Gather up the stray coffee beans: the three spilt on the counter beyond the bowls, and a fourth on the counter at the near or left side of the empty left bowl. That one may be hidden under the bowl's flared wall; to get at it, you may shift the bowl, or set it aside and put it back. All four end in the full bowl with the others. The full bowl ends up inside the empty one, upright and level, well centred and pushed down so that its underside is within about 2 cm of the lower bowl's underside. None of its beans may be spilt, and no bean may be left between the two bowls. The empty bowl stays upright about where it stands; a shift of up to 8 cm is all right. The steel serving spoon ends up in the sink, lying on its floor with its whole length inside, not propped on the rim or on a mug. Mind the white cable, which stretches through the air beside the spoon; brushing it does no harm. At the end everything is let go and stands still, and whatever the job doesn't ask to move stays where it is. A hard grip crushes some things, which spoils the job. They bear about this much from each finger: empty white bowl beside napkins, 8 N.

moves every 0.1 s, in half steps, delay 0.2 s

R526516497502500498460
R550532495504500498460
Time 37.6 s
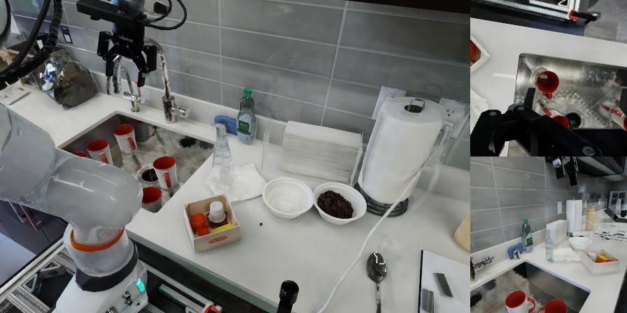C540 R429592427478595478407486534087e419521326

R574548492506498496460
R568542492506498498460
R572544490506498496464
R576544490506498496473
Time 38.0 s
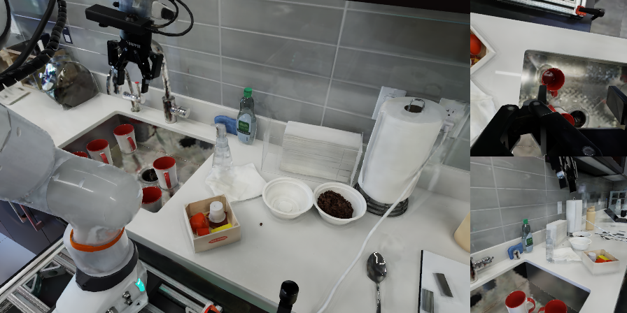C540 R434597427479596480407487533061e419521325

R584548490508498494482
R568540490506498496492
R570542490506498496500
R574544492506496496500
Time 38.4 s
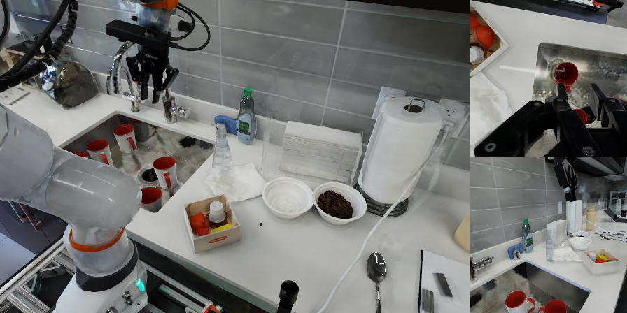C540 R444603426481597482406488533029e419521326

R584550492506496496500
R570540492506498496500
R572542490506498496500
R576544492506496496500
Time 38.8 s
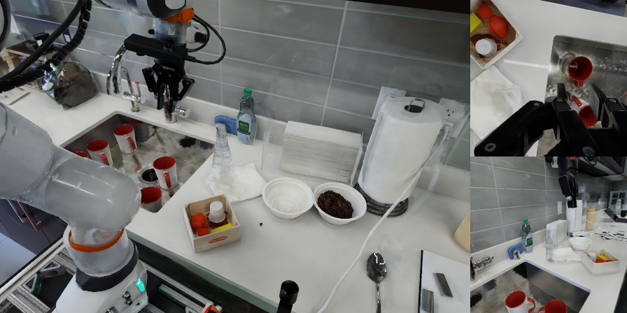C540 R454610425483597485406489532030e420521327

R584550490506496494500
R570542490504496496500
R570544490504498496500
R574544492506498496500
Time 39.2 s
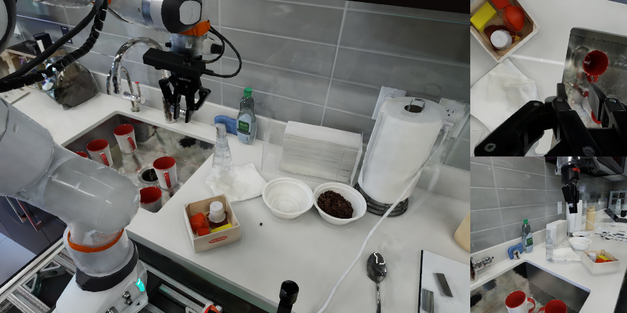C540 R464616424485598487406490531030e421520329

R584550492506496494500
R570540490506496496500
R572542490504496496500
R576544490506496496500
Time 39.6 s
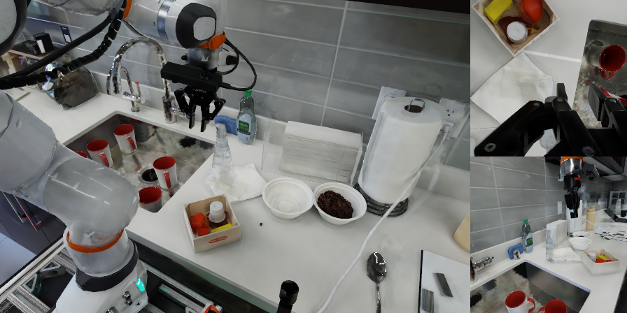C540 R474623423487599490405491531030e423520332

R586550489506496494500
R572542490504498496500
R572544492504498496500
R576546496504496496500
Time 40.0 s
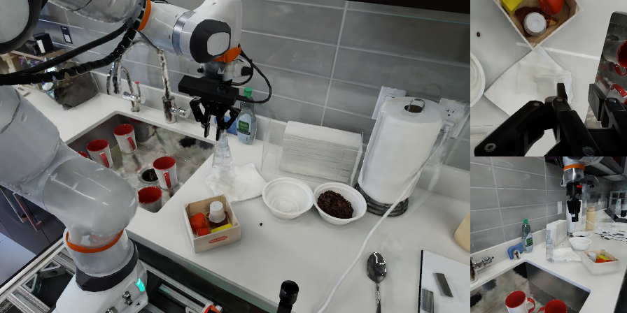C540 R484629422489599493405492530030e426519336

R586552497506496494500
R570542496504496496500
R572544502504498496500
R577544510504496494500
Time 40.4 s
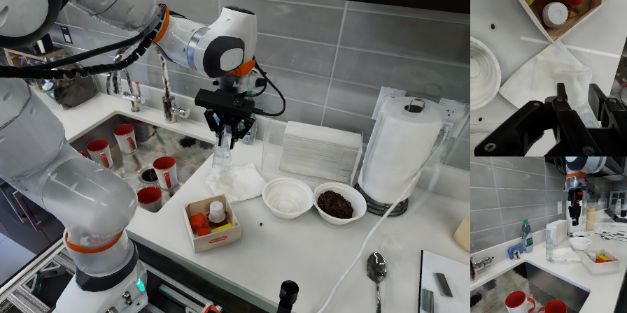C540 R495637421491600496405493529030e431519342

R585548515506496494500
R569538512
R571542518
R574546528504498498500
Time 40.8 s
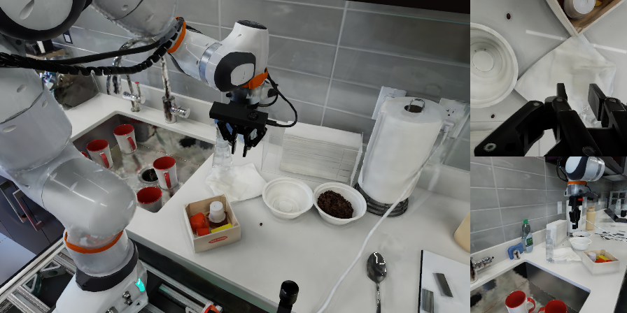C540 R504644422494600498404495528030e436519348

R582552538506498496500
R568542530506498498500
R570546534506498498500
R572548540506498498500
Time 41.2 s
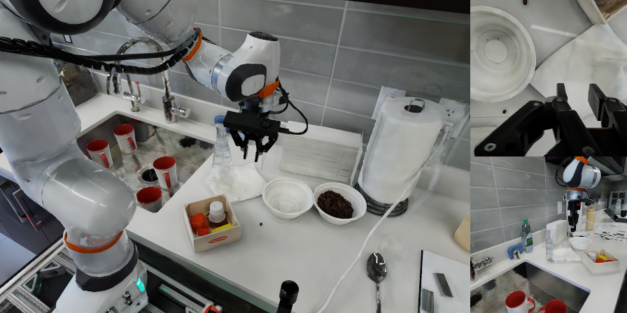C540 R512650425496600500404496527030e442521357

R579552546506498496500
R566544539
R572544538506498498500
R580544540506498498500
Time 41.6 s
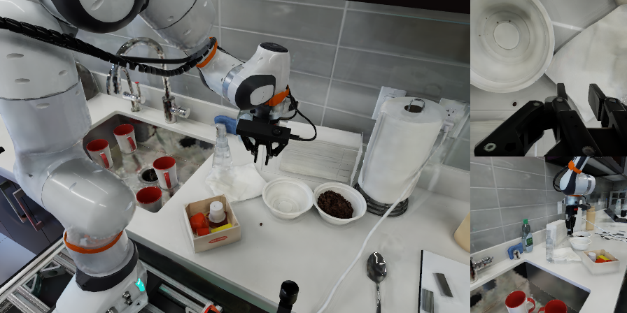C540 R519656429498600502404497527030e447523364

R586542539508498496500
R574534534506498496500
R570528528506498498500
R563518525
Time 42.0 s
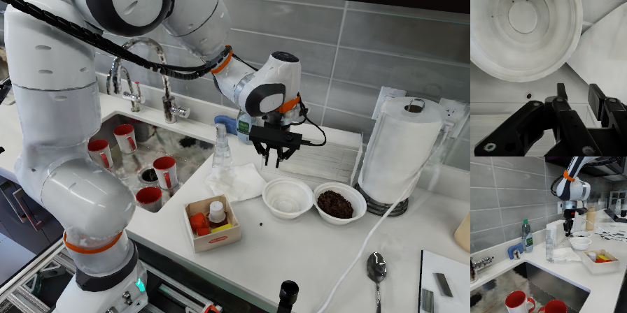C540 R530663434500600504403499526030e454528373

R559510521506498498500
R555506519506498498500
R545504518
R539504516
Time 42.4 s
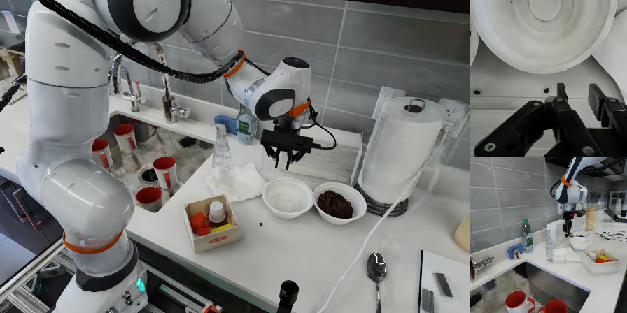C540 R536666435501600505403499526030e458531377

R535504516
R531504514
R531504514506498500500
R529502512
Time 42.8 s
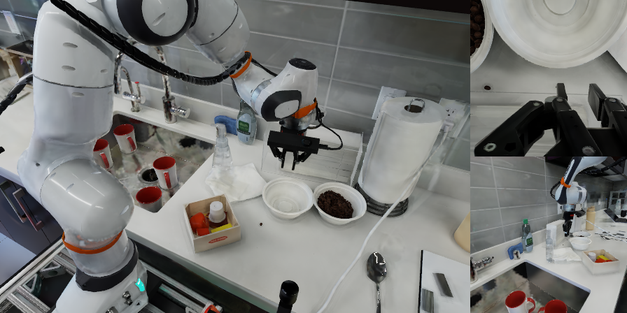C540 R541666436502600506403500526030e460533378

R525502513
R519500511
R515498511
R511498511
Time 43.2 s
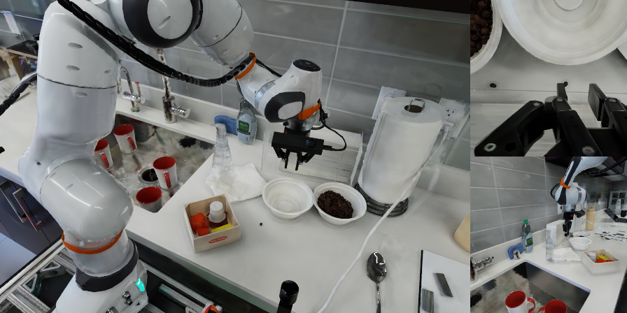C540 R544667436502600507403500525030e462534379

R511498511
R511498509
R508498508
R506500504
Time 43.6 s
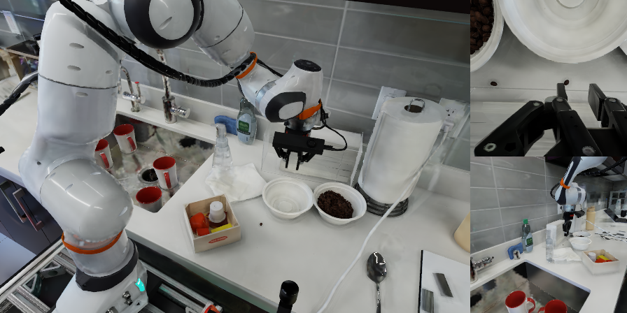C540 R544667437502600507403500525030e462535379

hold
hold
hold
hold
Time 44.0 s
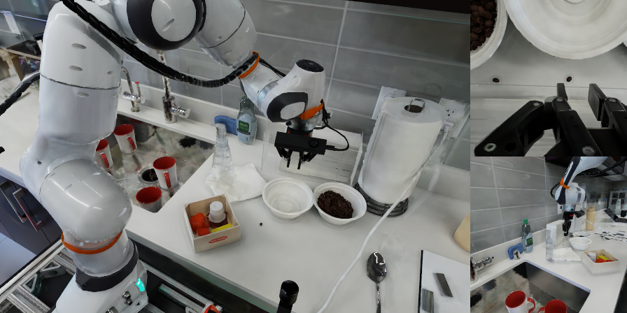C540 R545667438502600509403500525030e463535380

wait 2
R500504500
R500510502
R500512502
R500516504
R502520506
R502518506
R504518506
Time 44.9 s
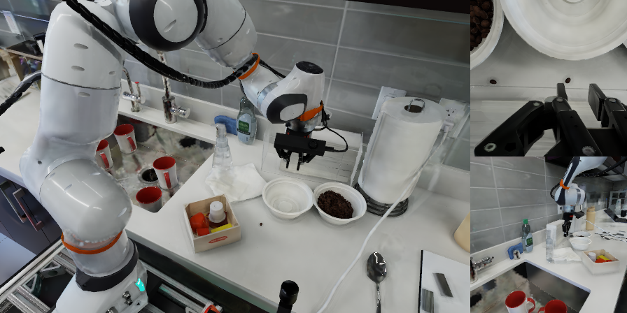C540 R545669438501600508403499525030e464536380

R504518506
R504516504
R504518504
R504518506
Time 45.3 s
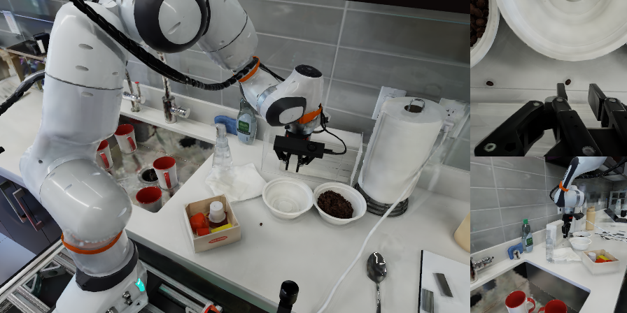C540 R544672439501600508403499525030e465537382

R504516506
R504518506
R506518506
R506518506
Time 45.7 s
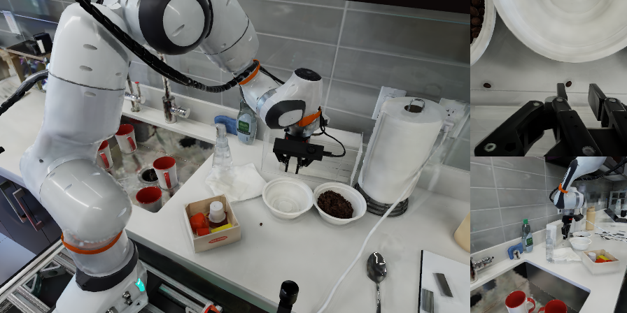C540 R544674439501600508403499525030e466538383

R506518506
R506518506
R504516504
R506518504
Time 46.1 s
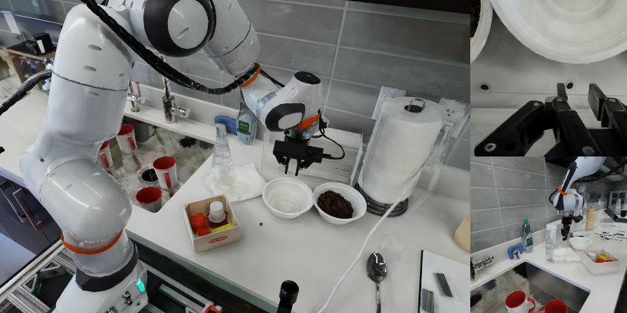C540 R545676440501600508403499525030e467540384

R506518506
R506516506
R506518506
R506518506
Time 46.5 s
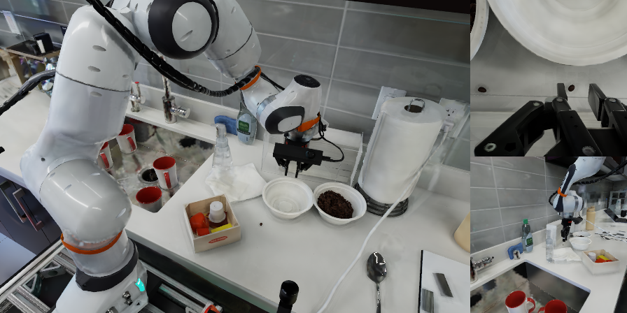C540 R545679440501600508403499525030e468541385

R506516504
R506518506
R506518506
R506514506
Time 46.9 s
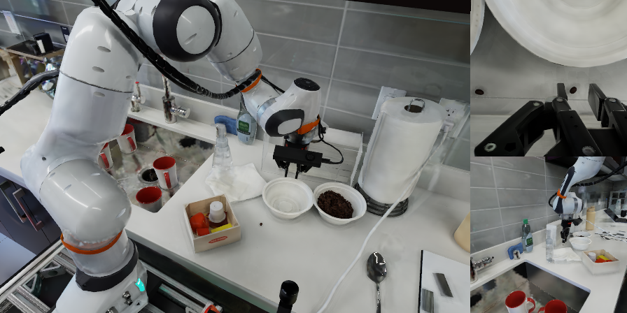C540 R545681441501600508403499525030e469542386

R506514508
R504514508
R505516510
R503518510
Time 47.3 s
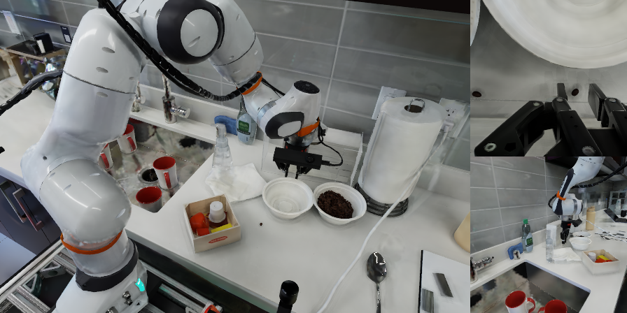C540 R545683441501600508403499525030e470544387

R505518510
R505518510
R505518510
R505518512
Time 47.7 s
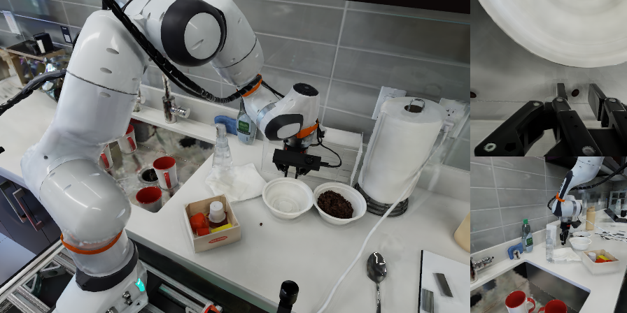C540 R545686442501600508403499525030e470545388

R505518512
R500500500
hold
hold
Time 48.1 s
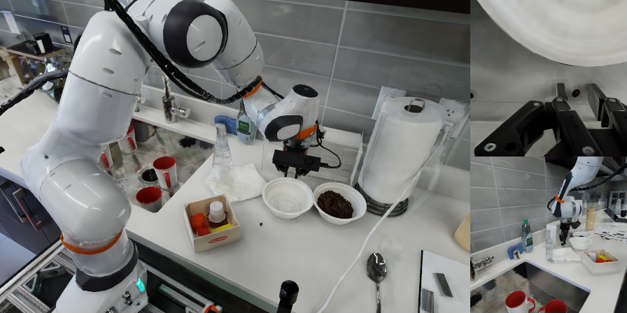C540 R545687443501600508403499525030e471546389

hold
R500500498500500500470
R500500498500500500470
R498500498500500500473
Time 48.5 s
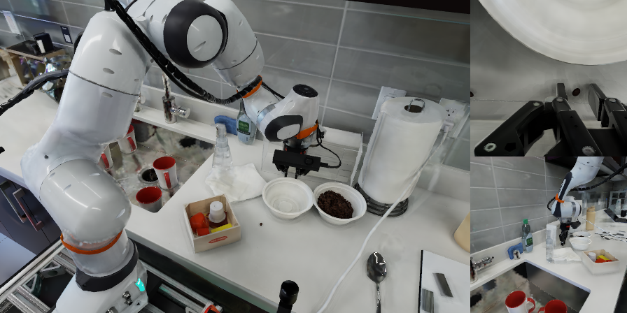C540 R545687443501600508403499525028e471546389

R496502498500500500482
R496502498500500500492
R496500498500500500493
R496500498500500500493
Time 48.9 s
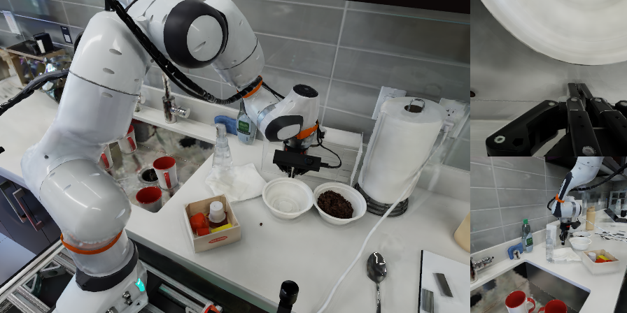C540 R546686443501600509403499525007e471546388

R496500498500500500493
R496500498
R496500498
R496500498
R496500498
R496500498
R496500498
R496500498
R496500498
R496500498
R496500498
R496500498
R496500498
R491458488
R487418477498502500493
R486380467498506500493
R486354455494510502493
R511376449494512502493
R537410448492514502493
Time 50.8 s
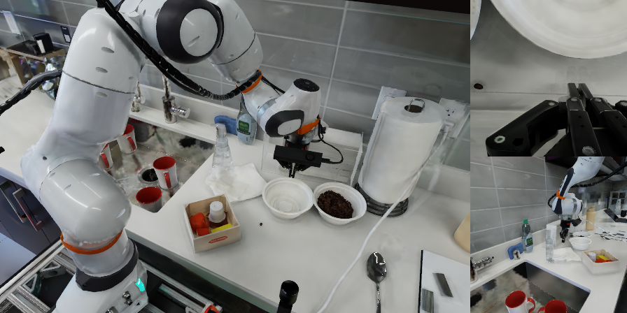C540 R546679442502600509403500525007e469542386

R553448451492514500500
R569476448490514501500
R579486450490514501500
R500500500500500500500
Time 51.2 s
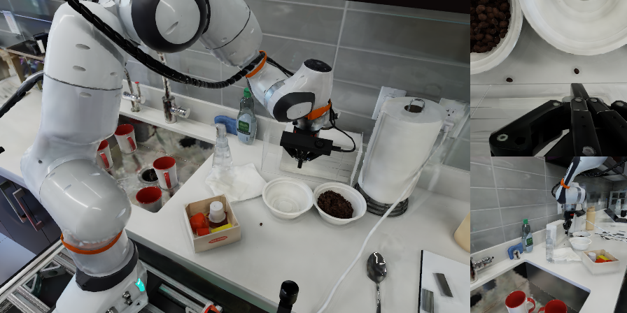C540 R551666436503600509405500530000e465536380

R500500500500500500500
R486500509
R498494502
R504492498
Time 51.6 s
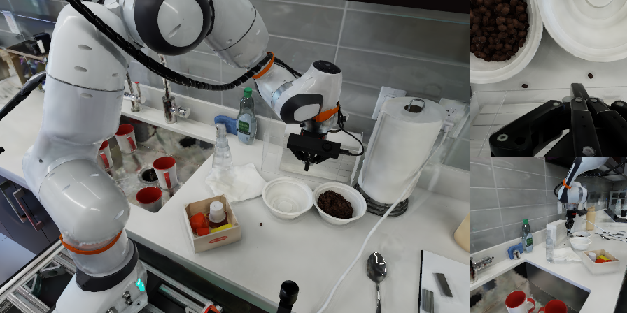C540 R554666434502600509405499532000e466537379

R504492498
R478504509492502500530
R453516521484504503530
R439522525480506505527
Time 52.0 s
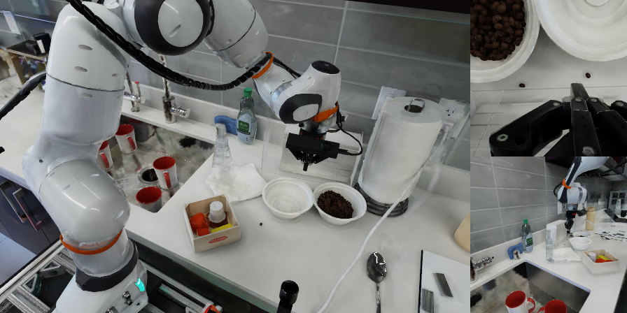C540 R554666434502600509405499532002e466537380

R455546522482506503518
R481558511486504503509
R502566498488504501500
R518560495492504498500
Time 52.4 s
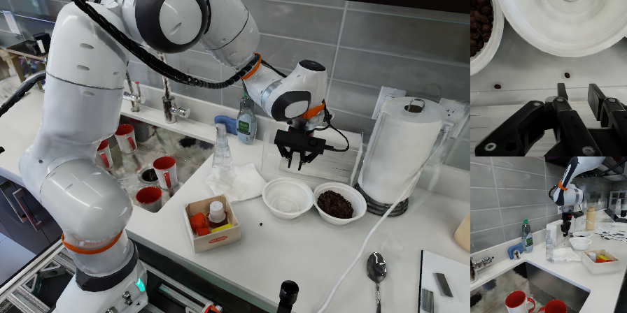C540 R545670439500600504405499532029e465538383

R522550501494504496500
R522540507496504496500
R521532511
R519524511
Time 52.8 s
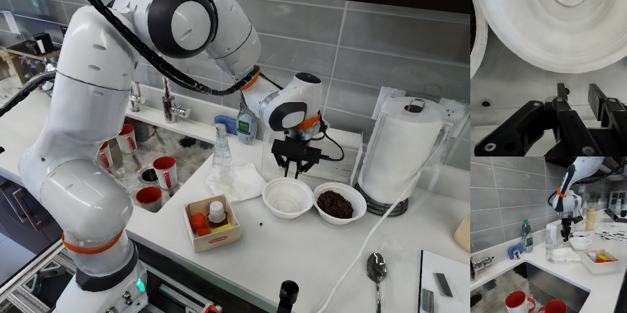C540 R545680438500600501405499532030e467542387

R517516513
R515514513
R513514513
R513512511
